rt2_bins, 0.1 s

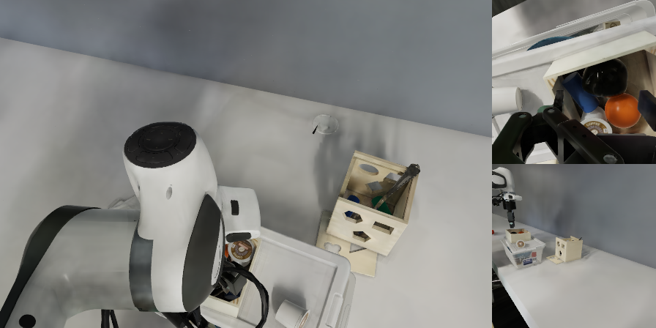R 348 122 215, 0 -7 -100, 38 92 -6, 75. Camera 146 -2 869, 53 16 -83, 28 -96 -1

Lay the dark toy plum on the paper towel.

0 128 128 128 129 128 129 37
